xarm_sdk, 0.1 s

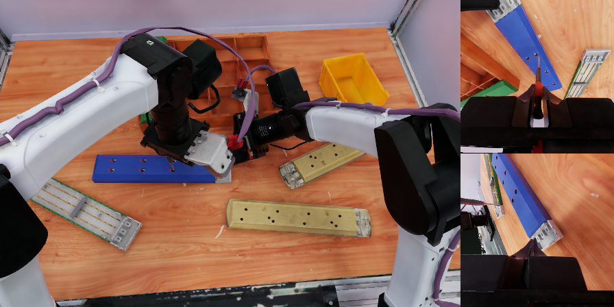R 331 -9 46, -2 84 -54, 49 -46 -74, 0. L 308 109 134, -3 -2 -100, -89 45 2, 13. Camera 7 -1 697, 46 -2 -89, -1 -100 2
right.set_servo_cartesian([330.9, -9.3, 46.1, -126.0, -23.5, 17.6])
right.set_gripper_position(0)
left.set_servo_cartesian([308.2, 109.2, 133.8, 179.0, -1.9, -116.8])
left.set_gripper_position(126)

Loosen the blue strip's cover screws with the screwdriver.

left.set_servo_cartesian([311.2, 112.4, 132.6, 179.5, -0.7, -117.2])
left.set_gripper_position(0)
